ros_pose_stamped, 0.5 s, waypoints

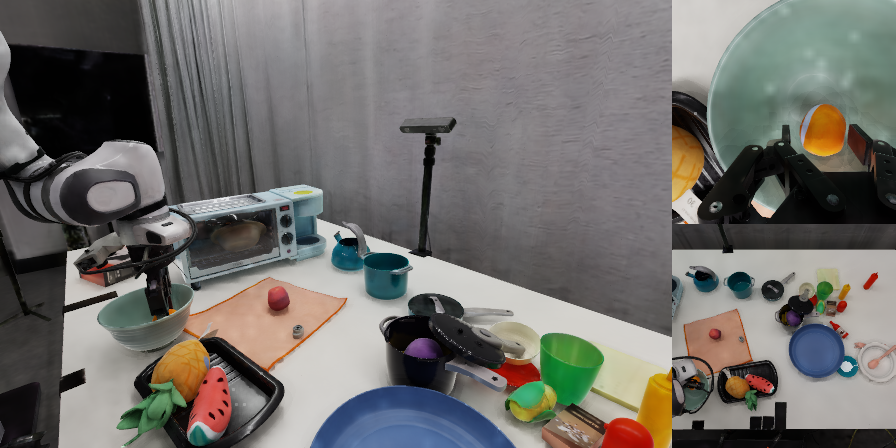R 421 196 50, -1 0 -100, 26 96 0, 60. Camera 352 -493 408, 57 77 -29, 79 -61 -5
pose: {position: {x: 0.4208, y: 0.1960, z: 0.0499}, orientation: {x: -0.134, y: -0.991, z: 0.000, w: 0.003}}
gripper: {position: 0.0601}

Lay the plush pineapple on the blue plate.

pose: {position: {x: 0.4189, y: 0.1935, z: 0.0800}, orientation: {x: -0.102, y: -0.995, z: 0.000, w: 0.002}}
gripper: {position: 0.0599}
